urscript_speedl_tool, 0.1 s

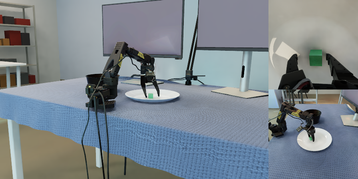R 69 221 1084, 2 100 -1, -100 2 -1, 47. Camera 240, 0 18 98, 100 0 0

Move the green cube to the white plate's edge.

speedl(in_tool([0.003, 0.002, 0.002, 0.00, 0.00, 0.00]), a=5)
rq_move(163)
